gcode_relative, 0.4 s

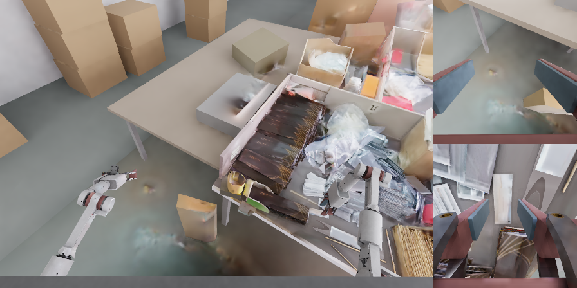R 517 -495 52, 0 0 -100, -97 25 0, 40. L 648 411 159, 75 3 -66, 3 -100 0, 78. Base. Camera 115 -2 955, 66 0 -75, 0 -100 0

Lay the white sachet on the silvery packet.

T1 G91 G1 X-0.4 Y1.3 Z-2.6 A0.0 B0.0 C0.0 S40.6
